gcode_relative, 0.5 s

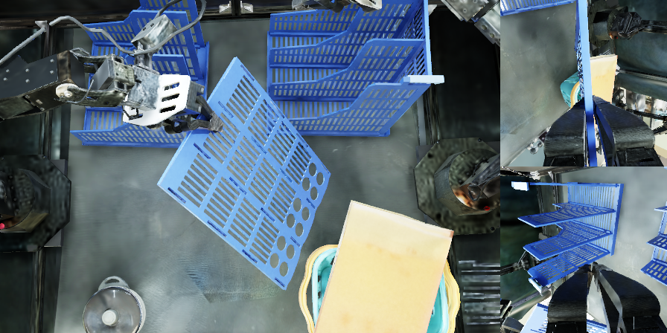R 262 -106 331, 11 73 -67, 0 -68 -74, 0. L 51 33 364, -6 -72 -69, -13 -68 73, 2. Camera -156 -14 1044, 21 0 -98, -4 -100 0

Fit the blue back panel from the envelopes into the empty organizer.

T1 G91 G1 X5.3 Y33.3 Z-10.9 A7.9 B1.2 C0.3 S0.0
T2 G91 G1 X40.4 Y17.8 Z-3.4 A20.1 B-5.9 C0.5 S0.0
